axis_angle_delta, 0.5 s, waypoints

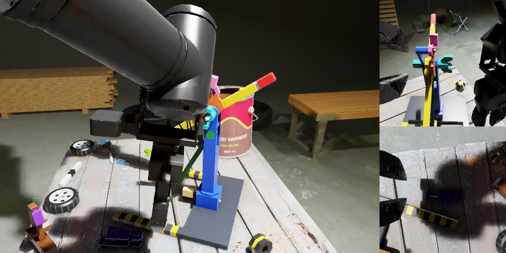R 438 -166 76, -14 3 -99, 16 99 0, 31. L 541 1 300, 65 -43 -63, -56 30 -77, 39. Camera 424 -588 467, 16 90 -41, 99 -17 0

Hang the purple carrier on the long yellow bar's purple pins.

right position: -6.5 2.7 -1.8; rotation: 0.18 0.98 0.12 13.0; gripper: 3.2
left position: 0.0 0.0 0.0; rotation: 0.59 0.25 0.77 0.1; gripper: 3.9
